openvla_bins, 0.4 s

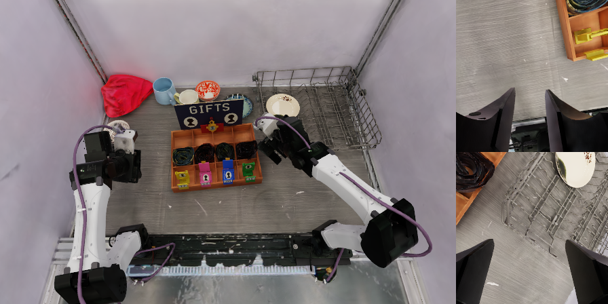R 191 -37 927, -15 -31 94, 66 -74 -14, 85. L -310 67 871, 11 -9 99, 99 13 -9, 33. Camera 978, -2 -50 -87

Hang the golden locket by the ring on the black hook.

164 140 119 111 130 162 254 128 128 128 128 128 128 98
